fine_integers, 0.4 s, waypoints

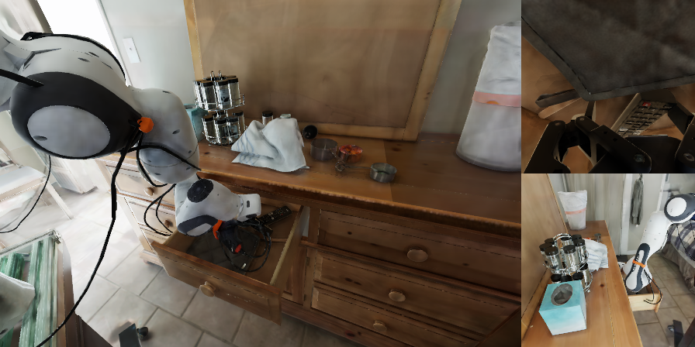R 638 -53 -246, 57 4 -82, -3 100 3, 88. Camera 301 -504 342, 52 67 -53, 76 -64 -7
63818,-5261,-24572,-247,25299,484,8772

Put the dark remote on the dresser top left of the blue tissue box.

64123,-5292,-24461,-84,25323,592,8766
